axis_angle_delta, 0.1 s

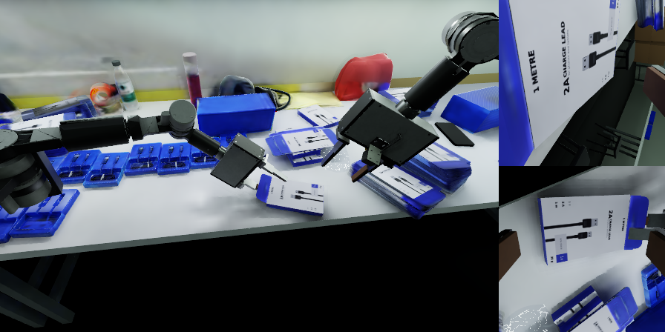R 516 -200 174, 8 40 -91, 20 89 41, 73. L 580 -64 51, -18 -84 -52, -11 -50 86, 74. Base. Camera 134 2 536, 73 0 -68, 1 -100 0

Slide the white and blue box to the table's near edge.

right position: 0.0 0.0 0.0; rotation: -0.95 -0.26 -0.15 0.1; gripper: 7.4
left position: 0.0 -1.6 0.0
base: 0.0 0.0 0.0
